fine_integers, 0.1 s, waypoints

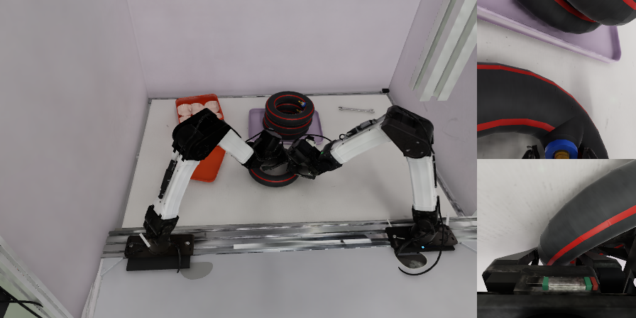R 304 -60 26, 70 14 -70, 16 93 34, 45. L 339 -18 39, 58 -57 -59, -11 -77 63, 29. Camera -560 187 939, 71 -3 -71, -4 -100 0
30387,-5980,2614,3578,23501,3388,4527,33884,-1805,3920,23188,1388,7976,2866

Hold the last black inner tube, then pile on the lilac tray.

30367,-6036,2681,3574,23593,3216,3390,33247,-972,5163,23150,1634,8239,2794
